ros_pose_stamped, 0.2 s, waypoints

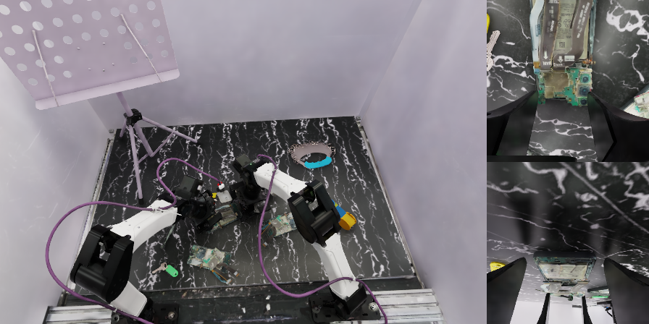R 344 5 16, -5 17 -98, -92 -40 -2, 90. L 295 116 40, 20 -46 -86, -91 -40 0, 60. Camera -93 -18 974, 56 0 -83, -4 -100 -3
right_pose: {position: {x: 0.3443, y: 0.0054, z: 0.0156}, orientation: {x: -0.833, y: 0.545, z: 0.069, w: 0.060}}
right_gripper: {position: 0.0896}
left_pose: {position: {x: 0.2952, y: 0.1163, z: 0.0395}, orientation: {x: 0.810, y: -0.526, z: 0.217, w: 0.144}}
left_gripper: {position: 0.0600}

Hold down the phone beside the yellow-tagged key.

right_pose: {position: {x: 0.3440, y: 0.0065, z: 0.0134}, orientation: {x: -0.833, y: 0.545, z: 0.071, w: 0.057}}
right_gripper: {position: 0.0899}
left_pose: {position: {x: 0.2961, y: 0.1151, z: 0.0364}, orientation: {x: 0.811, y: -0.525, z: 0.218, w: 0.142}}
left_gripper: {position: 0.0545}
